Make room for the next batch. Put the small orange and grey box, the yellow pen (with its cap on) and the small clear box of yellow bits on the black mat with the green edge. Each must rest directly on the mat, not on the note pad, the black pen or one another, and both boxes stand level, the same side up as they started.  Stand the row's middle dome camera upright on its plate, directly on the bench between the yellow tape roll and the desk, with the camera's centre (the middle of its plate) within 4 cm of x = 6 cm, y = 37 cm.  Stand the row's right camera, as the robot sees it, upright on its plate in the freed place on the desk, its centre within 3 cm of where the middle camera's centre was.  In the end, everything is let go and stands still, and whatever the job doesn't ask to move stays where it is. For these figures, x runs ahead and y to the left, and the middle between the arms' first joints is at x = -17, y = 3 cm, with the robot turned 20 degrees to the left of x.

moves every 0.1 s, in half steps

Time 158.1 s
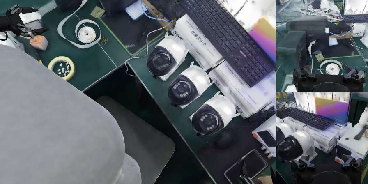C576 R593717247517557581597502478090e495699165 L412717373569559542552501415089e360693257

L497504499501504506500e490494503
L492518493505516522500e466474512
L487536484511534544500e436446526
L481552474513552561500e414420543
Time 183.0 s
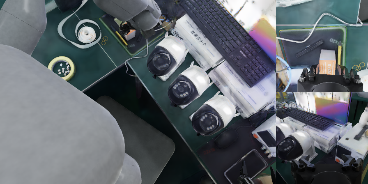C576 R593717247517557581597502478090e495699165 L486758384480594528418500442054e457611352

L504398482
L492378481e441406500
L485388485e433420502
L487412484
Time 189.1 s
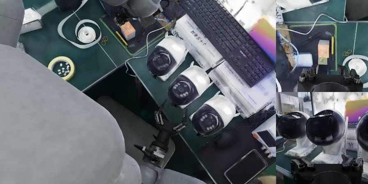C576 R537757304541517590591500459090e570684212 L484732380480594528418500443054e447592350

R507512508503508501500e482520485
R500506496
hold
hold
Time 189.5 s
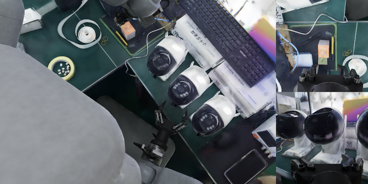C576 R537758304542517589590500457090e568687210 L484732380480594528418500443054e447592350

hold
R513502520502510499500
R528504539504522498500
R532504555505528497500e447552495
R534508554505528497500e438558495
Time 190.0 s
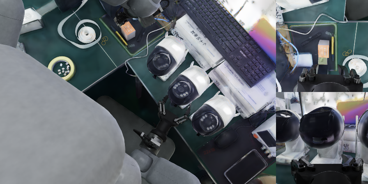C576 R543758312555513583583500445090e562693211 L484732380480594528418500443054e447592350

R535510547505526497500
R534508541504522498500
R528504539504516498500e464528506
R529500537504512498500e466524496
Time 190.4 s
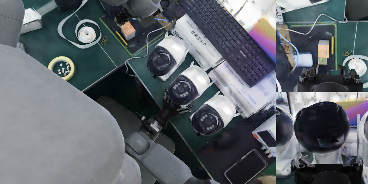C576 R550759320566510575575500434090e554700213 L484732380480594528418500443054e447592350

R528504526502506499500
R524504523
R515502515e488508491
R507498508e486508487
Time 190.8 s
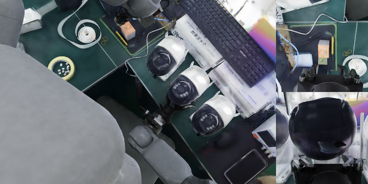C576 R554759324567509574574500433090e552702212 L484732380480594528418500443054e447592350

R500504496
hold
hold
hold
hold
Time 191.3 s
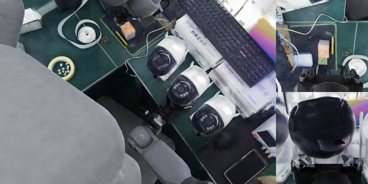C576 R554760324567509574574500433090e551702211 L484732380480594528418500443054e447592350

R500500500502502499460
R500500500502502499460
R498500501500500500460
R498500501500498500460
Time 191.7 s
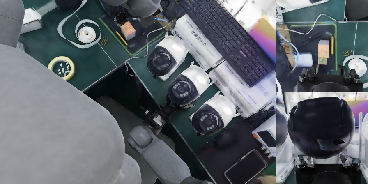C576 R554760324568508573573500432081e550702211 L484732380480594528418500443054e447592350

R498500501500500500460
R494478494
R491456491
R495462496
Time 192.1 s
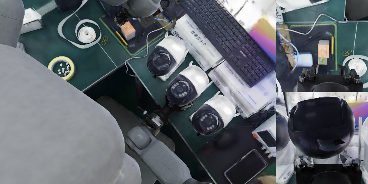C576 R552756323568510573574500432081e551702210 L484732380480594528418500443054e447592350

R504478500e496500477
R507490501e492502481
R506492499
R505492502
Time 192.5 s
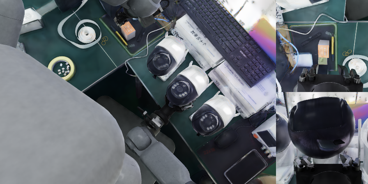C576 R552755322568510573573500432081e551702208 L484732380480594528418500443054e447592350

R505490502
R504492503
R504494503
hold
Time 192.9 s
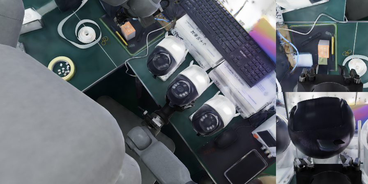C576 R553754323568509573573500432081e551702207 L484732380480594528418500443054e447592350

hold
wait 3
R481500483500490500490
R465500465500482500490
R435508444498472501490e506480424
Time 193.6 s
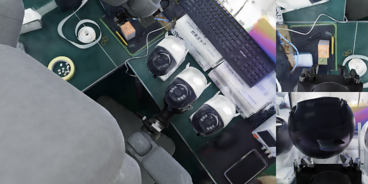C576 R548753320561507579579500439081e553699203 L484732380480594528418500443054e447592350

R416510439496464502490e504476416
R404512429496462502490
R403510427496460500490
R392510440496456500490
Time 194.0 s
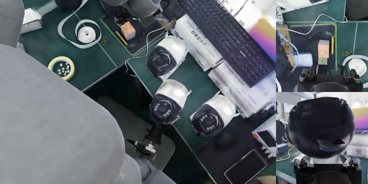C576 R528753309536508593593500464081e555694191 L484732380480594528418500443054e447592350

R389508451498454501490
R386506478498454501490
R383508498497454499490
R387500535500458500490
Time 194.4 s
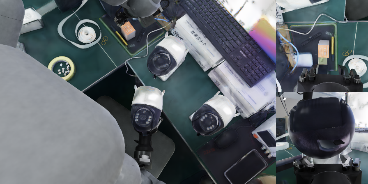C576 R504754306504509600600500496081e559690190 L484732380480594528418500443054e447592350

R394500556500462500490
R398498576501466502490
R399496582501466502490
R399494587501466502490
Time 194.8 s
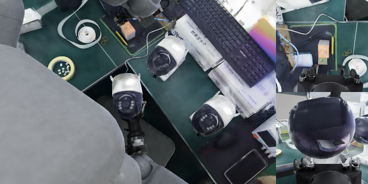C576 R486755317481510598598499519081e560693200 L484732380480594528418500443054e447592350

R399492587502468504490
R402492588502468504490
R403492589501468502490
R414492593503470501490
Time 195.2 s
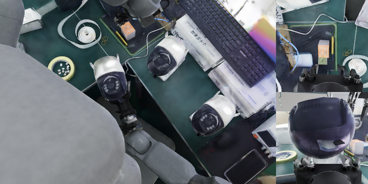C576 R465756335457510589590500544081e558697218 L484732380480594528418500443054e447592350

R419490594504470503490
R429492591503472501490
R435492590503474501490
R454502566502484504490
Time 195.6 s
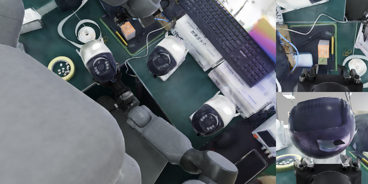C576 R453756351440510580580499560081e553698234 L484732380480594528418500443054e447592350

R469512544502492504490
R483520519
R490518508
R492508502499500503514
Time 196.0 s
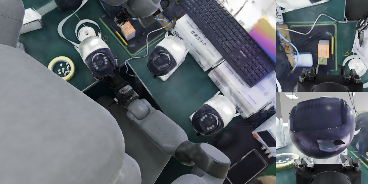C576 R451760355438509578578499562081e549700239 L484732380480594528418500443054e447592350

R491502500499500503509e489510492
R493498499499500503508e491508491
R495506496
R497510495
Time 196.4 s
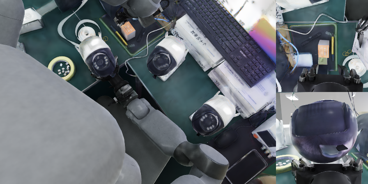C576 R450758355438508578578499562088e548701239 L484732380480594528418500443054e447592350

R497510495
R498508496
R496504497
hold
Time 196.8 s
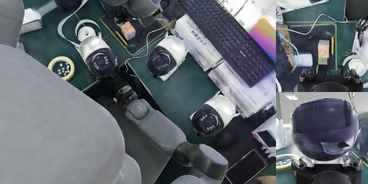C576 R450759355438509578578500562089e549701238 L484732380480594528418500443054e447592350

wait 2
R521498472
R544496446
R578496418499510498500
R601498406499518498500
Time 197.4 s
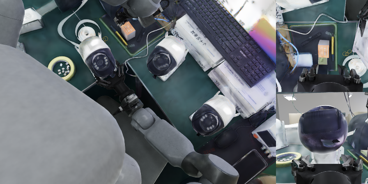C576 R459757345441508581581500559089e555698229 L484732380480594528418500443054e447592350

R614500404497530499500
R622504411495540498500
R619500412496544500500
R620500416496546500500
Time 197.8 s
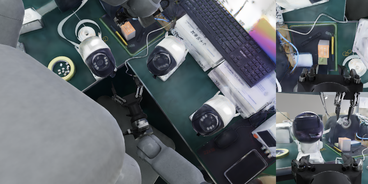C576 R483757328466510594594500534089e561693208 L484732380480594528418500443054e447592350

R621502418495548498500
R620500419496548500500
R618500420496550500500
R622502422496550500500
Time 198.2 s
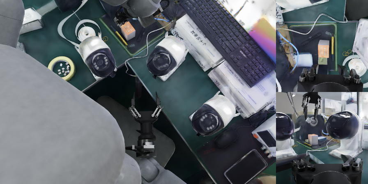C576 R507757313501513599600500499089e561690193 L484732380480594528418500443054e447592350

R619500426494550501500
R623500428494552501500
R620498432495554503500
R621498434495554503500
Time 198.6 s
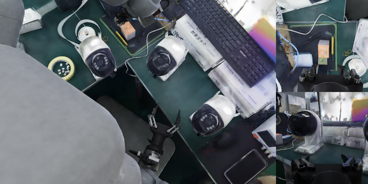C576 R529758301533517593594500466089e558689185 L484732380480594528418500443054e447592350

R619498430495554503500
R620498428495554503500
R598502428495548503500e468502458
R578500430496540502500e463502454
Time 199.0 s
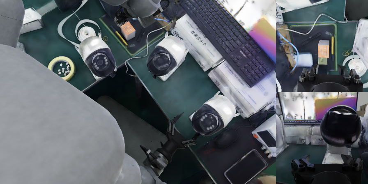C576 R554758285567521572573500432089e554689179 L484732380480594528418500443054e447592350

R540504453499524503500
R512502484499508503500
hold
R503496501
